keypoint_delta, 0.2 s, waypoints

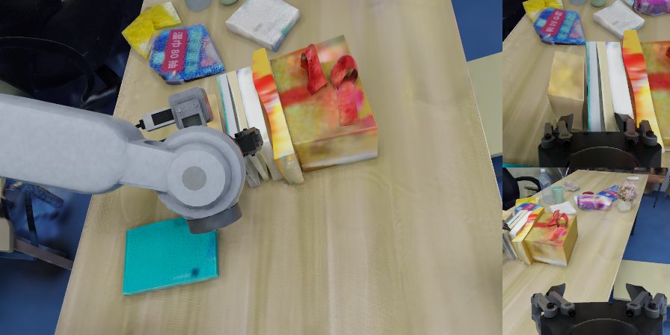R 249 450 150, -26 58 77, 95 1 31, 90. L -182 563 367, -12 78 62, 98 0 19, 63. Camera 710, -23 85 47, 97 26 0

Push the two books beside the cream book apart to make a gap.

L495500499496501500504500502
